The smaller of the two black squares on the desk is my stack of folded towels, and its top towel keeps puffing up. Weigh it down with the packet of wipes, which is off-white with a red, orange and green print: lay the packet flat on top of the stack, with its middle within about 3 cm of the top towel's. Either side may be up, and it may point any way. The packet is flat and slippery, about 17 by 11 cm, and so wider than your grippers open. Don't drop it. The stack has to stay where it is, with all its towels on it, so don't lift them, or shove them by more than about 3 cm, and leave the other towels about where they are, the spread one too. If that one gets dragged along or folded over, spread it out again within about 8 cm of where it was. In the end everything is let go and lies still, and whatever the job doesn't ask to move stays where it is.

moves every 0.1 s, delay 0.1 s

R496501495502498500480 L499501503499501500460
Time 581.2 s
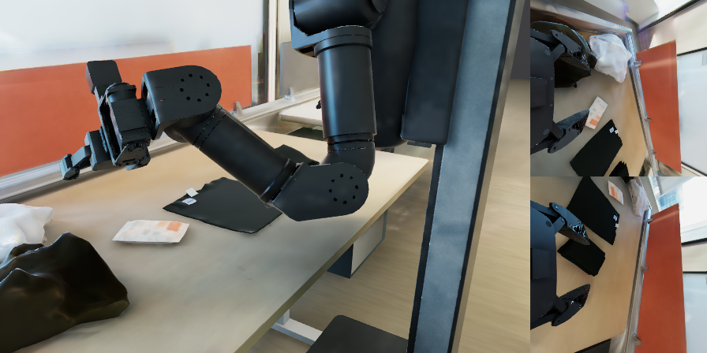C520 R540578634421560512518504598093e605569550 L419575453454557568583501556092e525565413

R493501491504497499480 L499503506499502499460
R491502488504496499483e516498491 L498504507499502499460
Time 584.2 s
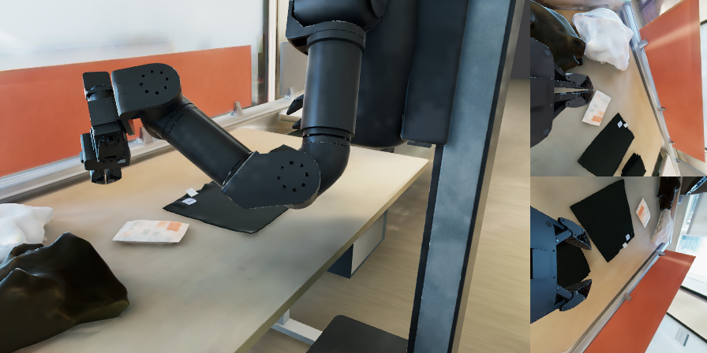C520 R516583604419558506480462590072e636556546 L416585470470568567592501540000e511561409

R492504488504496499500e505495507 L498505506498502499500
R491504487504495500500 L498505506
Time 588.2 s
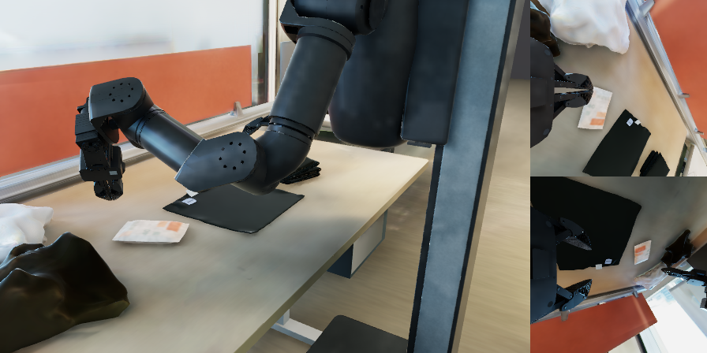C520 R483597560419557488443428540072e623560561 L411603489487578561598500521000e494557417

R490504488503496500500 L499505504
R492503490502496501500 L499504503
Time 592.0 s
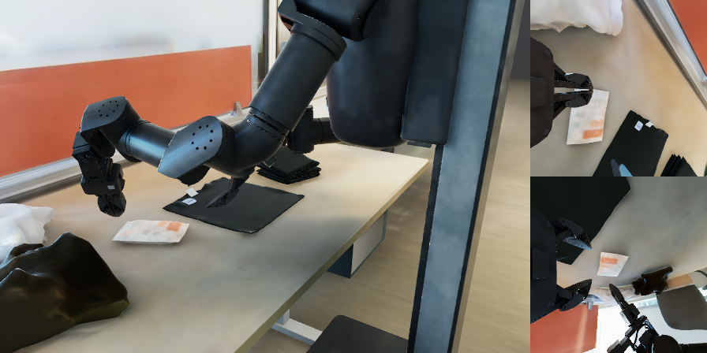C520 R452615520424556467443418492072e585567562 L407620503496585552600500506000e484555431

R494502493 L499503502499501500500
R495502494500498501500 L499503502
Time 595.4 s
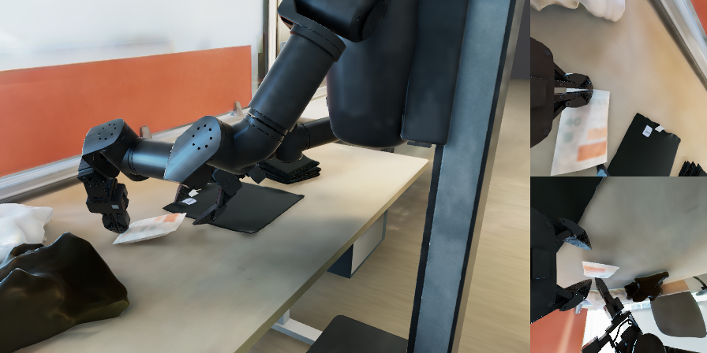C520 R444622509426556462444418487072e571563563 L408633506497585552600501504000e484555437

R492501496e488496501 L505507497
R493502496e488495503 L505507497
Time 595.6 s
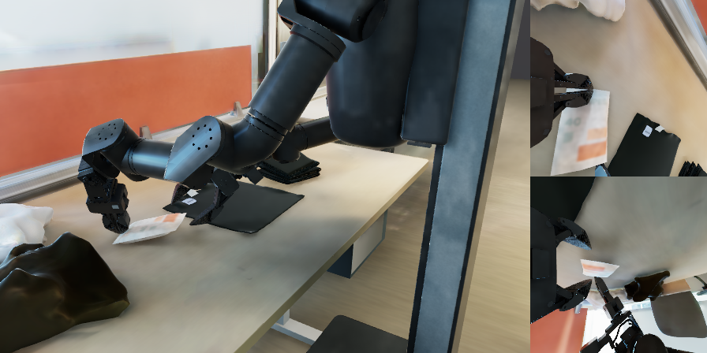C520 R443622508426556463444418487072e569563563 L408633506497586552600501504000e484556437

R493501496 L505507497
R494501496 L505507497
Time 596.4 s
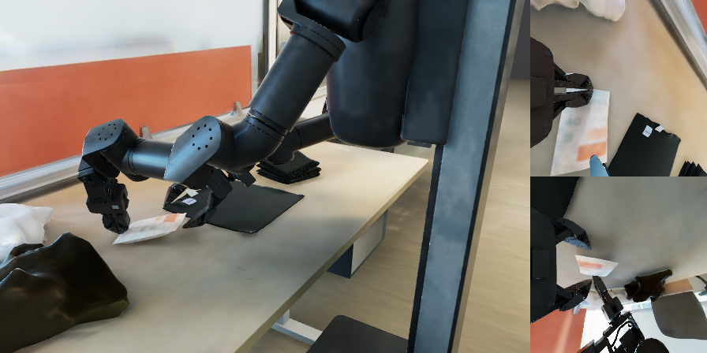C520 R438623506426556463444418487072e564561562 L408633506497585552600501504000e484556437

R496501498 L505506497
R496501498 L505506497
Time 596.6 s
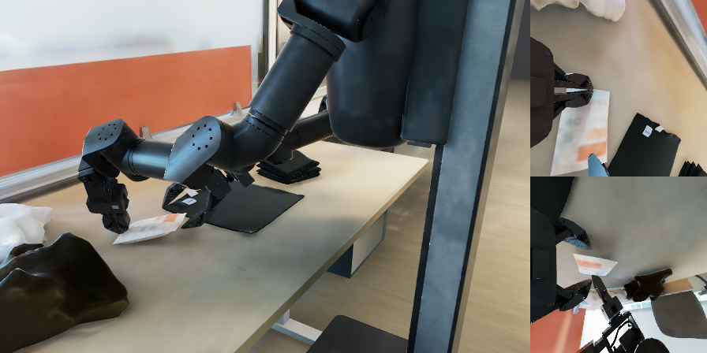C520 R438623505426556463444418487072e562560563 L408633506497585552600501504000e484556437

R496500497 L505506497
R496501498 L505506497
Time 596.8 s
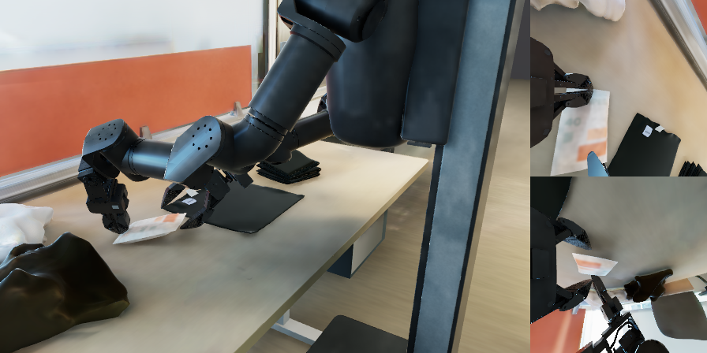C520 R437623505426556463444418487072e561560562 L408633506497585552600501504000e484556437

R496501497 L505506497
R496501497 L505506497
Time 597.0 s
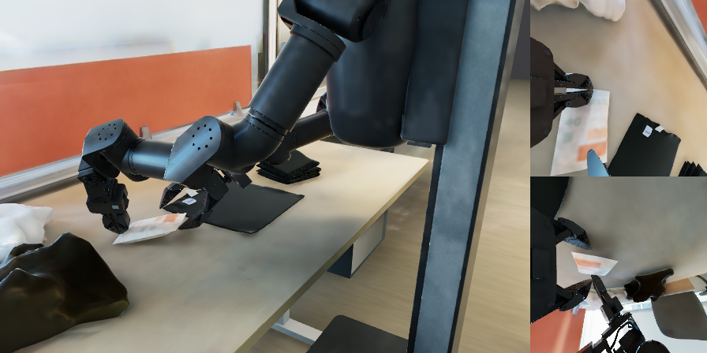C520 R436624505426556463444418487072e561560562 L408633506497585552600501504000e484556437

R497500497e492495503 L505506497
R499500498e494495504 L505506497
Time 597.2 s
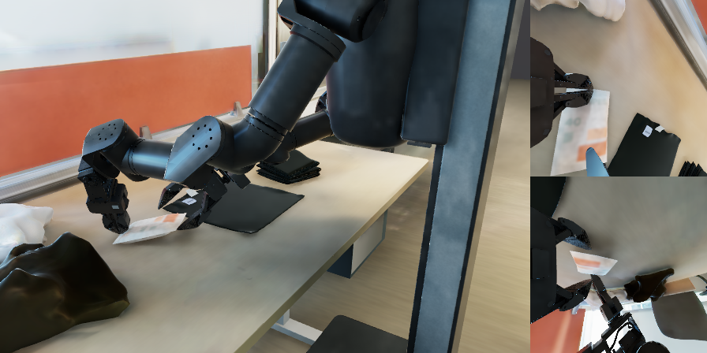C520 R435624504426556463444418487072e560559562 L408633506497585552600501504000e484556437

L505506497
L505507497
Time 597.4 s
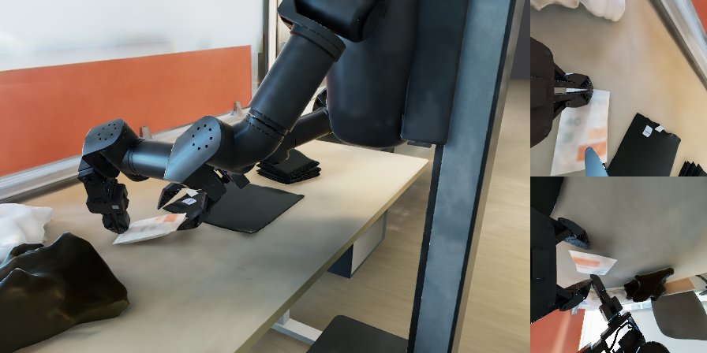C520 R435624504426556462444418487072e559558562 L408633506497585552600501504000e484556437

L505506497
L505506497
L505506497
L505506497
L505506497
R501499501499500502460 L505506497
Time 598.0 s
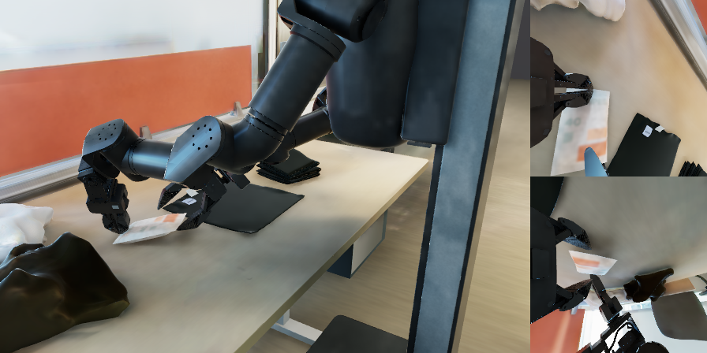C520 R435624504426556462444418487072e559558563 L408633506497585552600501504000e484556437

R502497502497501504460 L505506497
R504499502495501503460 L505506497
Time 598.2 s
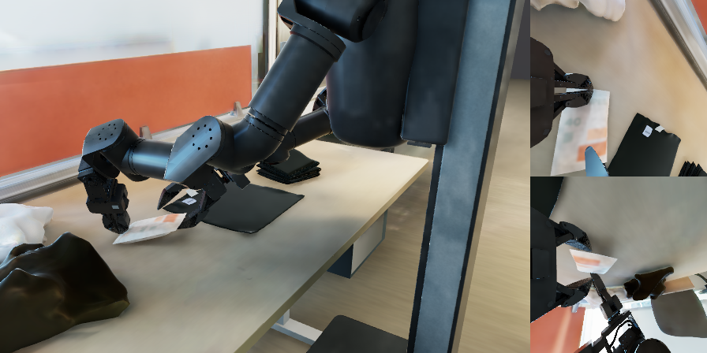C520 R435623504425554462446417488056e559559563 L408633506497586552600501504000e484556437

R504498501495501503460 L505506497
R503496503495502504466 L505506497
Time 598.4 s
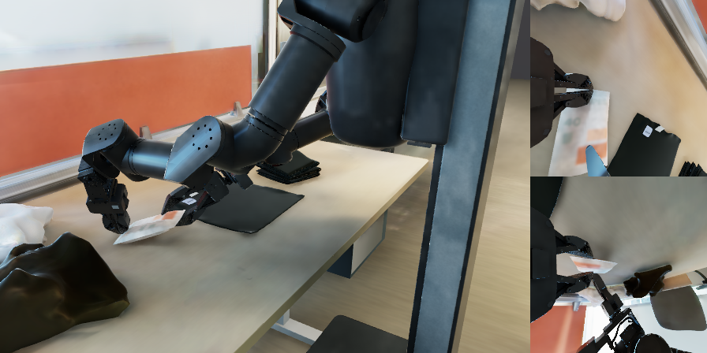C520 R436623504423551461448415491029e561559563 L408634506497586552600501504000e484556437

R504497502495502504478 L504506498
R503499501497501502483 L503499498
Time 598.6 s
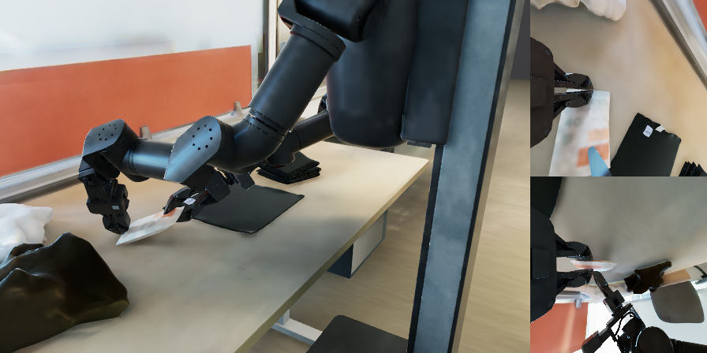C520 R436621505421547460451413495018e562560564 L408634506497586552600501504000e484556437

R501499500499500500484e498497506 L501492498
R500498500500500500484e497496506 L499487499
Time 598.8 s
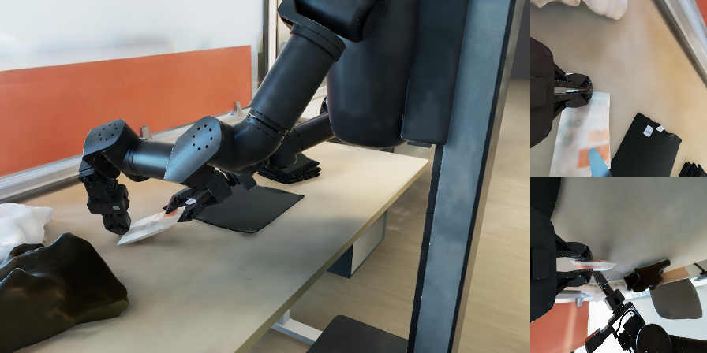C520 R437621505421545460452413497017e563560564 L409634505498586551600500504000e484556436

L496485499
R500499500 L494483499
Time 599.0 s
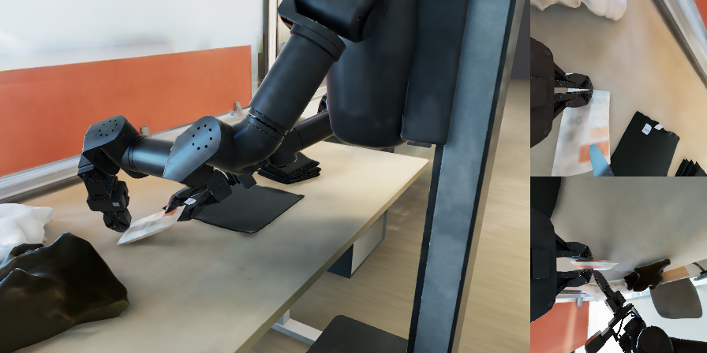C520 R437621505421545460452413497017e563559565 L409631505499586551600499504000e484555436

L494485500
R503487501 L496472489
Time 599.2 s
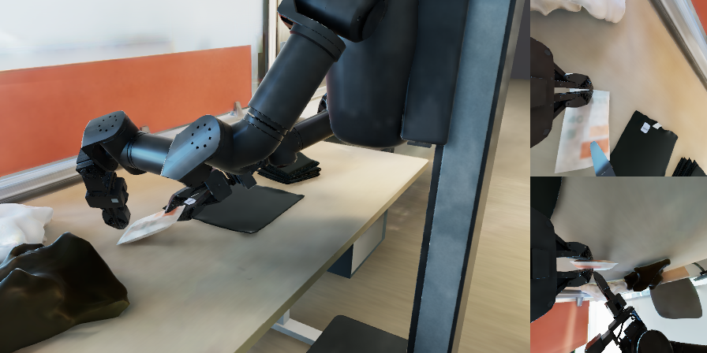C520 R437621505420545460452412497017e563559566 L408629505499586551600499504000e483555435

R506476503 L498458477
R506469502 L497451469
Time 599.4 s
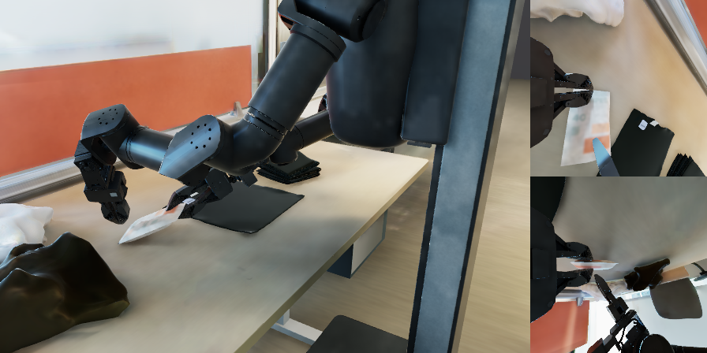C520 R438618506421546460451413496017e564559567 L409623502499586551600499504000e483555432

R506468502 L500452469
R506467502 L501453468
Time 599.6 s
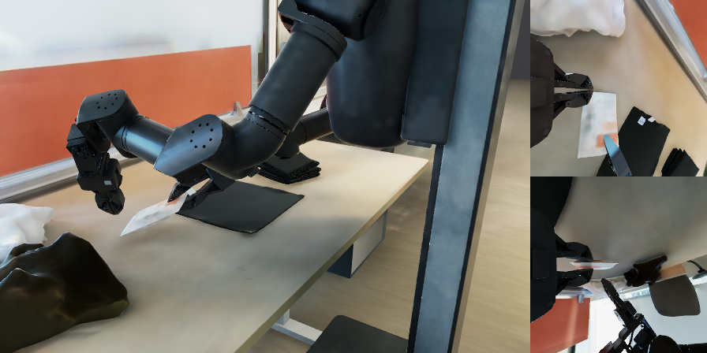C520 R439612507421546460451413496017e566559570 L409614496499586551600499504000e484553426

R506467502 L501452468
R504477501 L499470480
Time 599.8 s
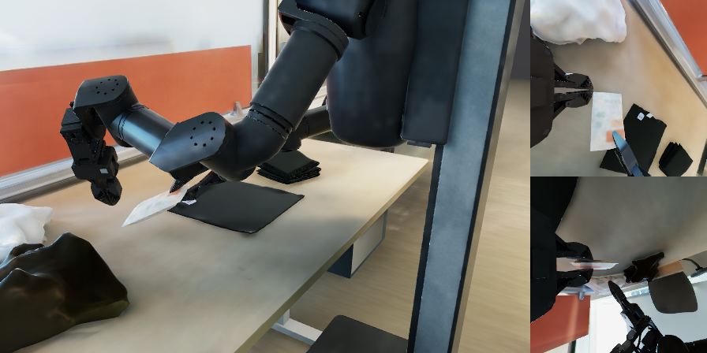C520 R441606507421546460451413496017e568558572 L410605490499586551600499504000e484552420

R502488500 L497489494
R501495501
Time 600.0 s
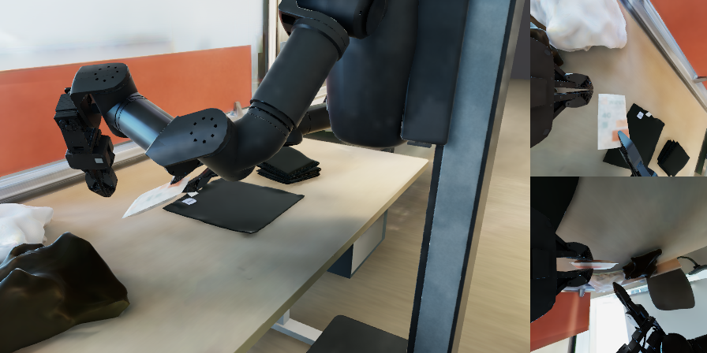C520 R441602507421546460452413496017e569558574 L410600486498586551600500504000e484550416

R501494500
R500493500
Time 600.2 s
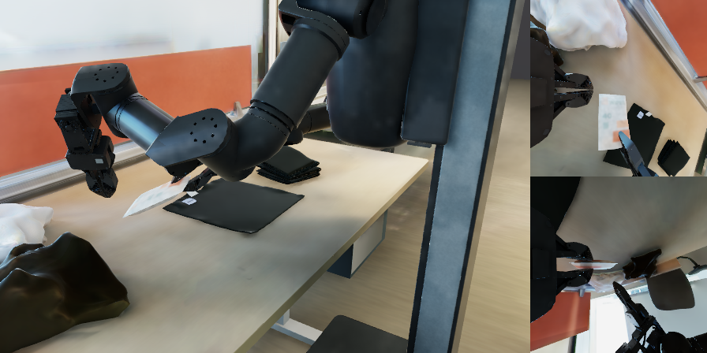C520 R442601508421546460452413496016e570558574 L410600486498586551600500504000e484550416

R500494500
R500494501
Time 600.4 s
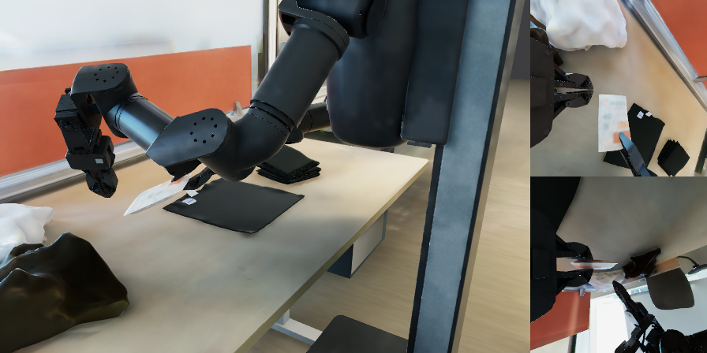C520 R442600507421546460452413496016e570558574 L410600486498586551600500504000e484550416

R501494501
R500494501 Le498496496
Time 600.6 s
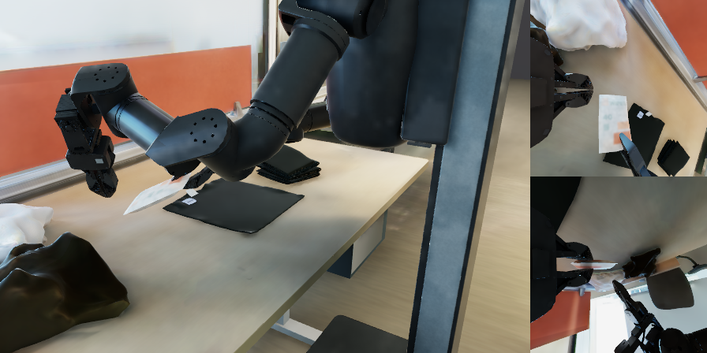C520 R442599508421546460451413496016e570558575 L410600486498586551600500504000e484550416

R500494501 Le497496496
R500494501 L499499498
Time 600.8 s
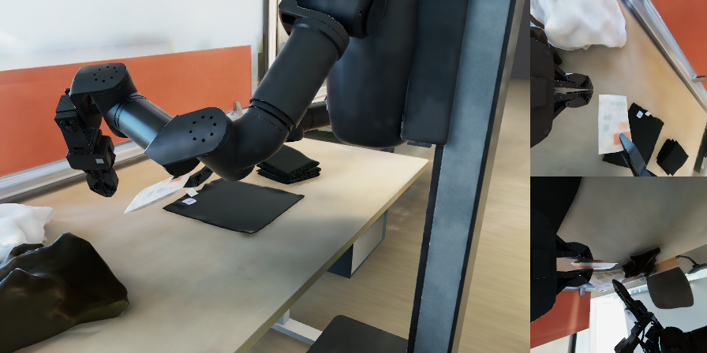C520 R442599508421546460451413496016e570558575 L410600487498586551600500504000e484550416

R500494501
R500494500
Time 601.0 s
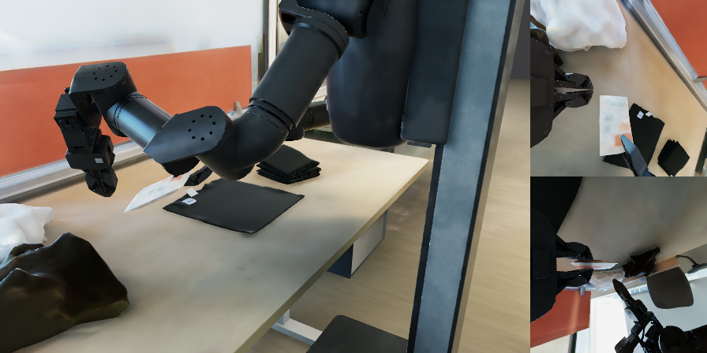C520 R442598508421546460451413496016e571558575 L410600486498586551600500504000e484549416

R500495500
R500497500e498497504
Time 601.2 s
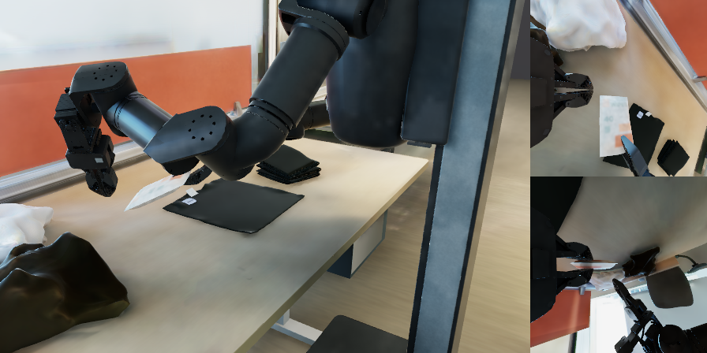C520 R443597508421546460451413496016e571557576 L410599487498586551600500504000e484549416

Re498497504
R499498500
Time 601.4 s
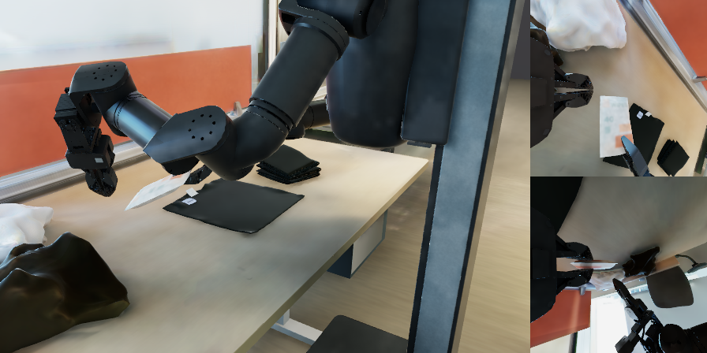C520 R443597508421546460451413497016e571557576 L410599486498586551600500504000e484549415

R499497499
R499497499
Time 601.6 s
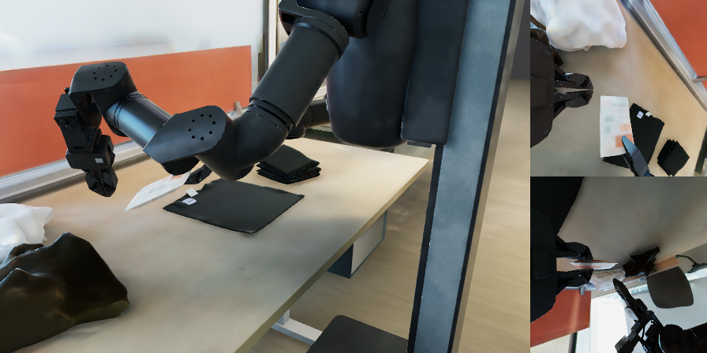C520 R443597508421546460451413496016e570557576 L410600486498586551600500504000e484549415

R499498499
hold
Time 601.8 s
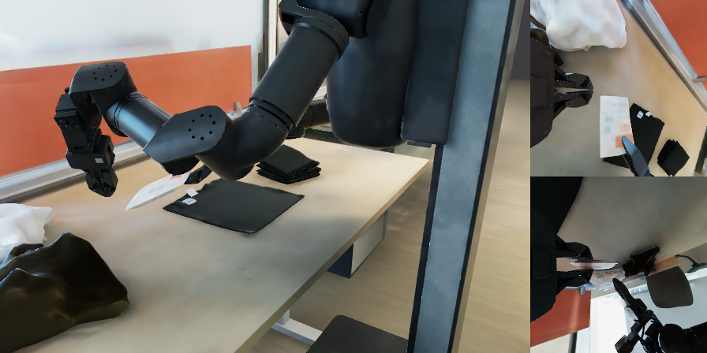C520 R443597508421546460451413496016e570557576 L410600486498586551600500504000e484549415

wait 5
R500500504500502500490e502501499
R499501514499507501490e510506495
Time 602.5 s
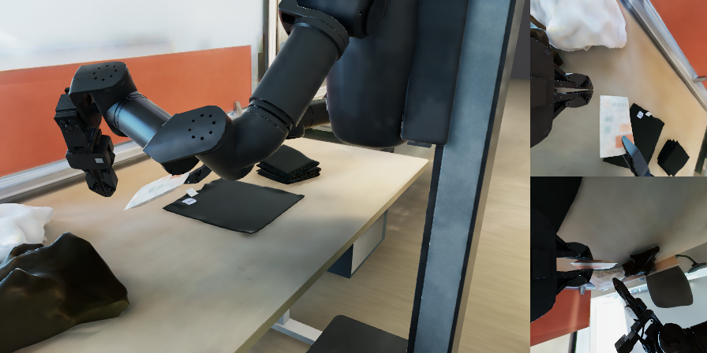C520 R442596508420546460452413497016e571557576 L410600486498586551600500504000e484549415

R500504528497513502490e520512490
R505509545496520503490e531516486
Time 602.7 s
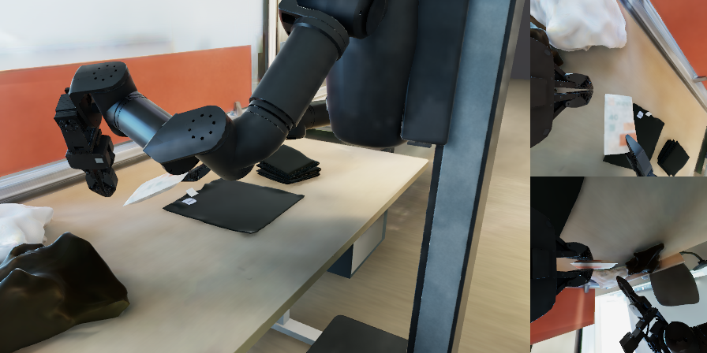C520 R441596512417544465453412500016e573558575 L410600486498586551600500504000e484549415

R513513563497526504490e540517482
R526517578499530503490e547517478
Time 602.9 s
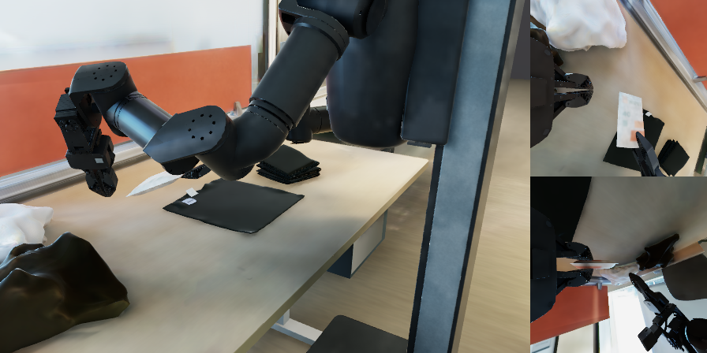C520 R442597524411540478457410510016e579561572 L410600486498586551600500504000e484549415

R542520591501534502490e553514474
R561521600504536502490e557509472
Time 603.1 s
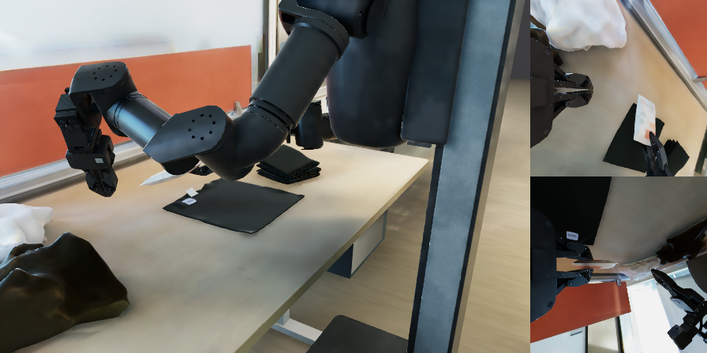C520 R447600542407537500464409518016e589565567 L410600486498586551600500504000e484549415

R581520601507536500490e560504472
R597515599510536499490e559498472
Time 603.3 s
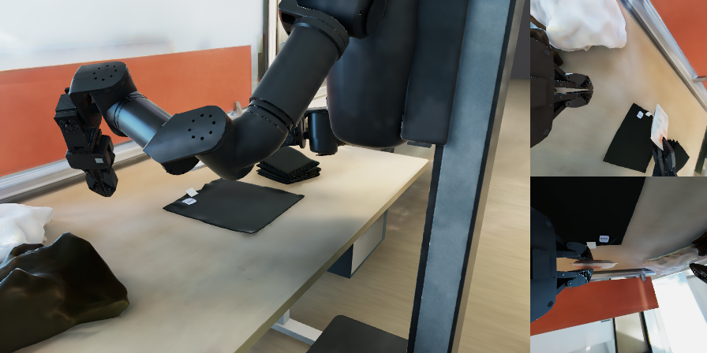C520 R460602564410534526471407523016e600566562 L410600486498586551600500504000e484549415

R606506590512534498490e556492473
R609498576514530496490e552488476
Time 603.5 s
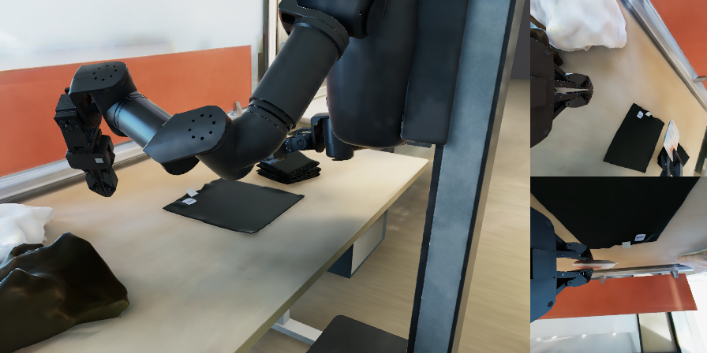C520 R480604585420531552477405522016e612566557 L410600486498586551600500504000e484549415

R603490561514525496490e546485480
R589486545513520496490e539484484
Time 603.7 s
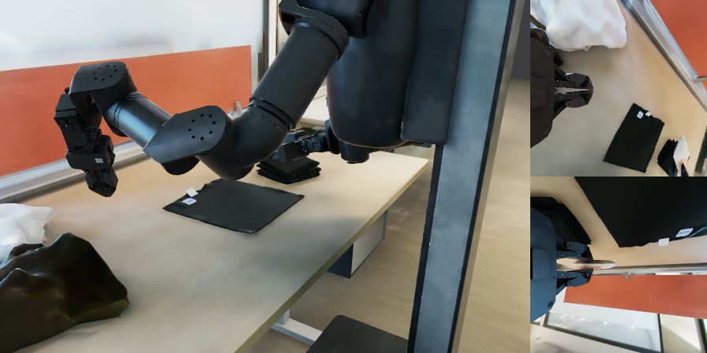C520 R501602601434526570480403516016e621563552 L410600486498586551600500504000e484549415

R569486531510514497490e529487488
R541490516506508498490e518491493
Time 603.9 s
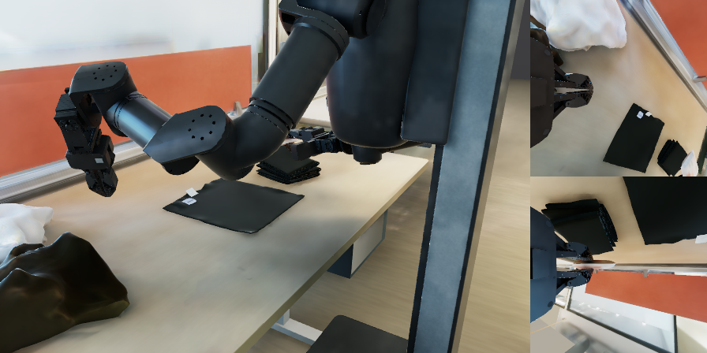C520 R518598610444520580479403510016e628561549 L410600486498586551600500504000e484549415

R518496506503503498490e508496497
R504500500
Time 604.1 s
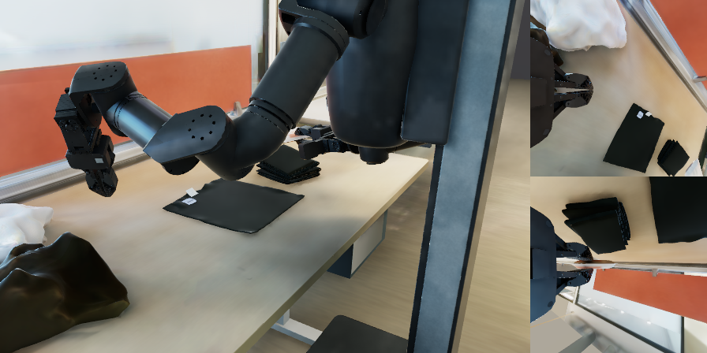C520 R525597612448518584478403507016e631559548 L410600486498586551600500504000e484549415

hold
hold
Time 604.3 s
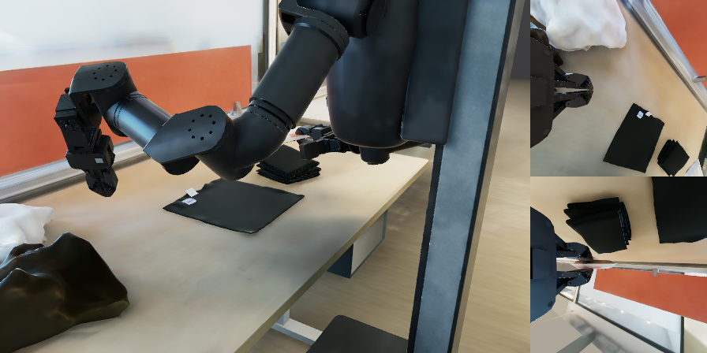C520 R525597612448517584478403507016e631559548 L410600486498586551600500504000e484549415

hold
R500506500
R500511501
R500513501
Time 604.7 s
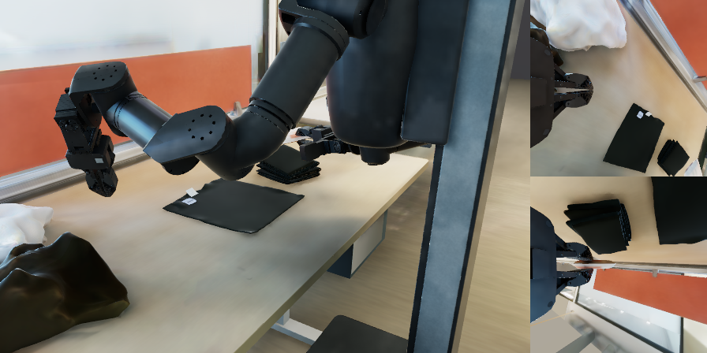C520 R525598612448518584478403507016e631559547 L410600486498586551600500504000e484549415

R499510502
R499509502
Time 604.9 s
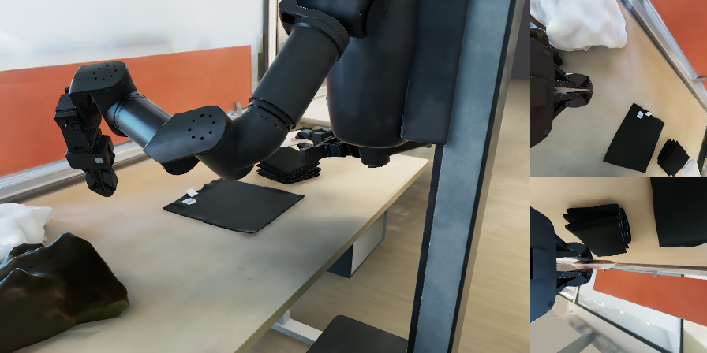C520 R525601613448518584478403507016e631559547 L410600486498586551600500504000e484549415

R499508502
R500506501
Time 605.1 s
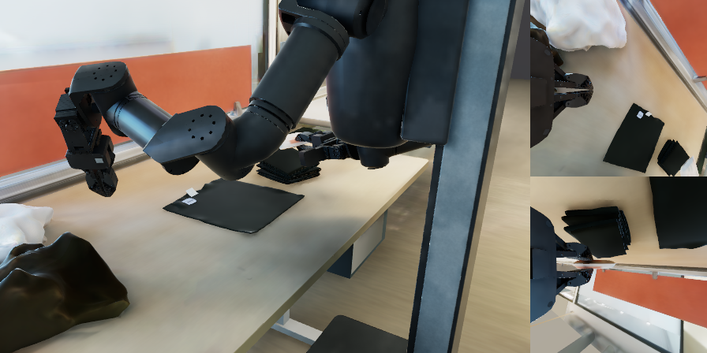C520 R525603613448518584478403507016e630560546 L410600486498586551600500504000e484549415

R499505501
R499505501
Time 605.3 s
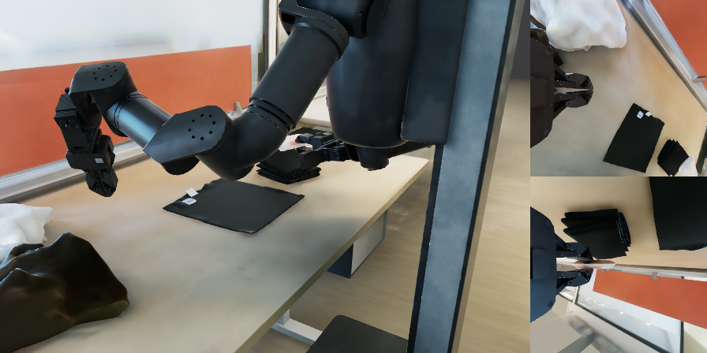C520 R525604613448518584478403507016e630560546 L410600486498586551600500504000e484549415

R499506501
R500505501
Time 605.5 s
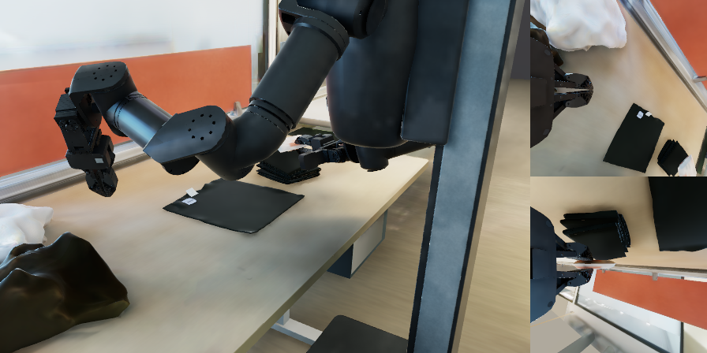C520 R525605613448518584478403507016e629560546 L410600486498586551600500504000e484549415

R500505501
R499504501
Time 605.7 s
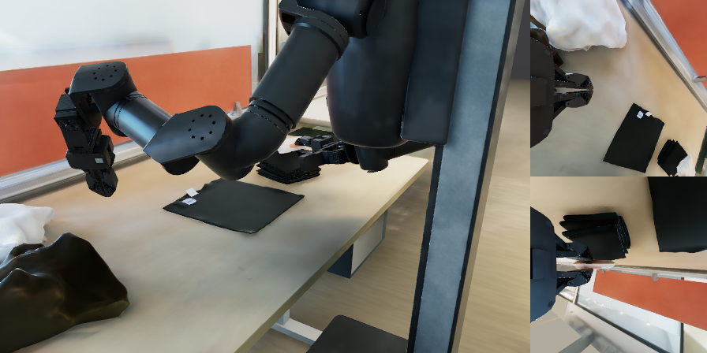C520 R525606613448518584478403507016e629561546 L410600486498586551600500504000e484549415

R499504501
R499504501
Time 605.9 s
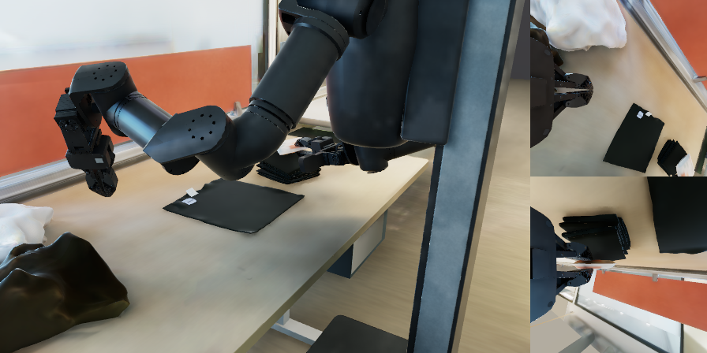C520 R525607613448518584478403507016e629561545 L410600486498586551600500504000e484549415

R500504500
R500504500
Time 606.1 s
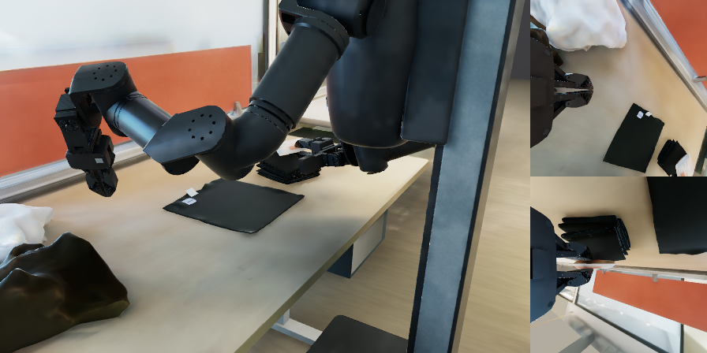C520 R525608613448518584478403507016e628561545 L410600486498586551600500504000e484549415

R499503501
R499503501
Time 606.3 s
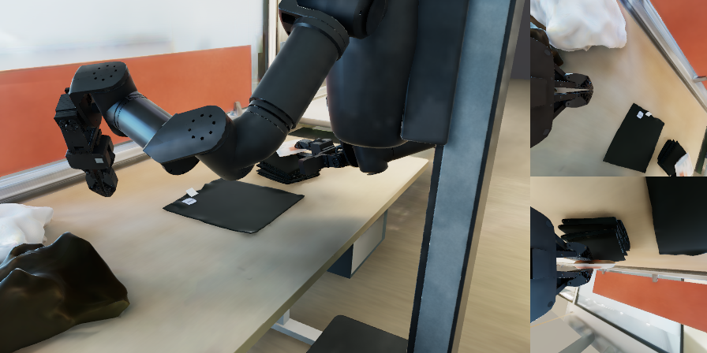C520 R525609613448518584478403507016e628561545 L410600486498586551600500504000e484549415

R499503501
R500504500
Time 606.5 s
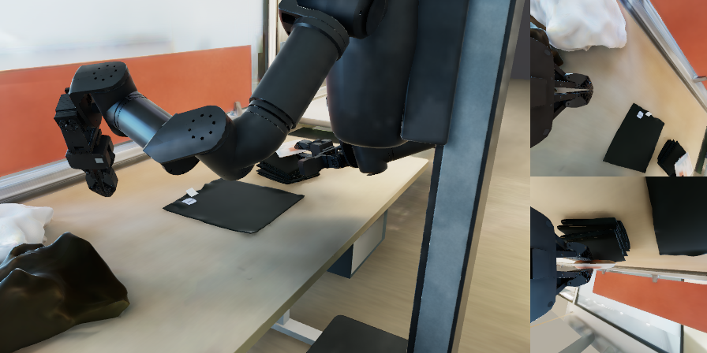C520 R525609613448518584478403507016e628561545 L410600486498586551600500504000e484549415

R500504500
R500503500
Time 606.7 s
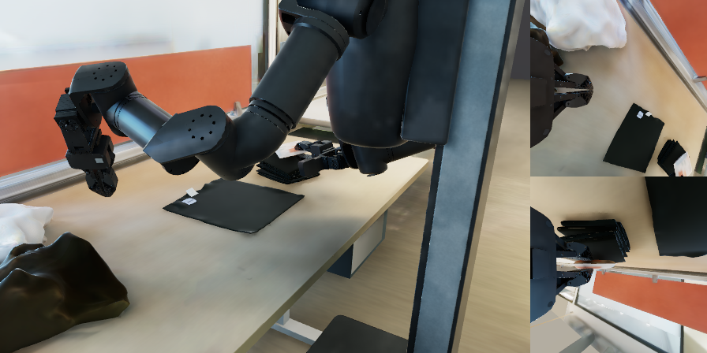C520 R525610613448518584478403507016e627561545 L410600486498586551600500504000e484549415

hold
hold
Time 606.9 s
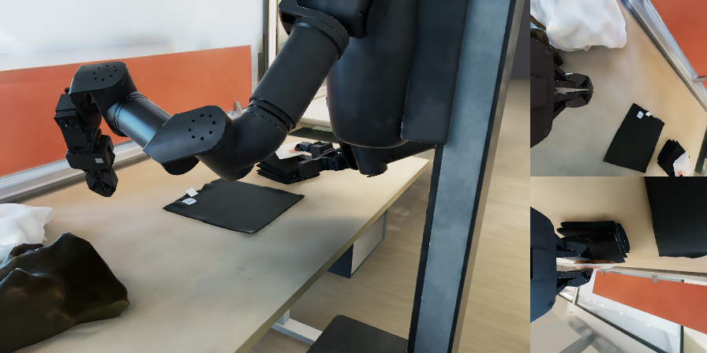C520 R525611613448518584478403507016e627562545 L410600486498586551600500504000e484549415

hold
hold
R496501503493500497540
